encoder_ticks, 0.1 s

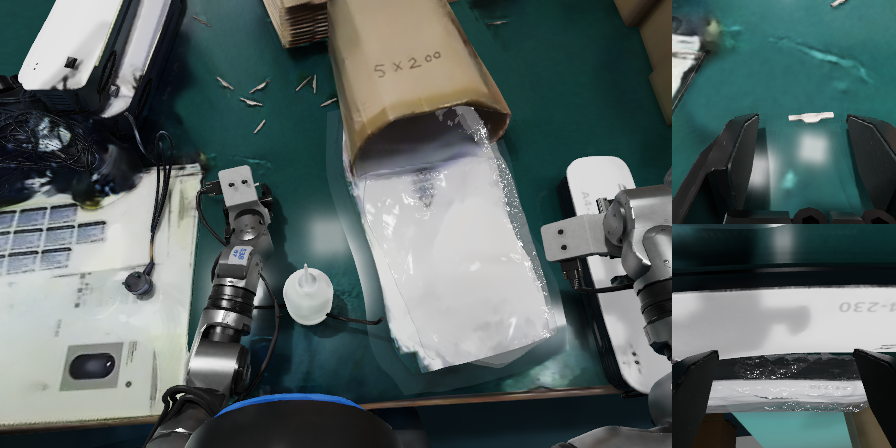R joints -74 -88 73 23 -7 1 75, 266 -406 138, 2 -39 -92, 100 -4 4, 77. L joints -54 7 -2 44 -20 25 27, 455 131 16, 83 16 -53, 19 -98 1, 50. Camera 107 -12 678, 38 -2 -92, -5 -100 0
1207,1043,2874,2308,1971,2061,2902,77,1428,2133,2022,2553,1820,2334,2361,50

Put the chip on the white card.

1207,1043,2874,2308,1971,2061,2902,77,1377,2118,2020,2687,1838,2243,2333,50
